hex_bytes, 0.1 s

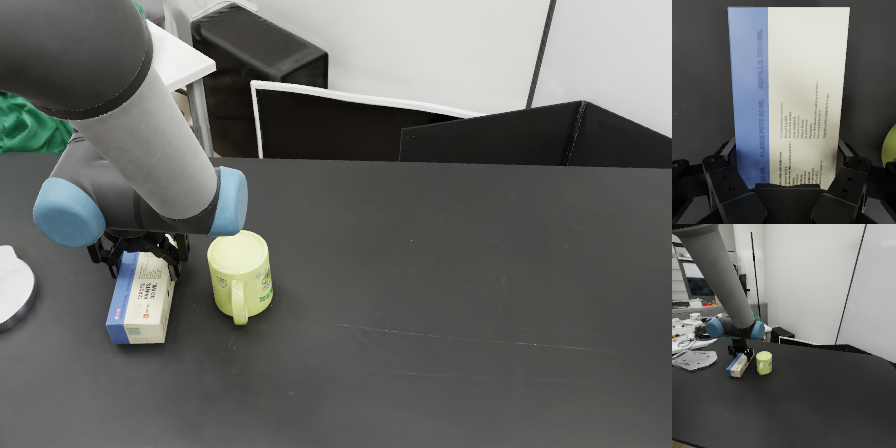R -276 781 692, 0 100 0, 100 0 3, 69. Camera 821, 0 70 71, 100 0 0

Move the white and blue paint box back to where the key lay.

7FF80180F8008008005B7
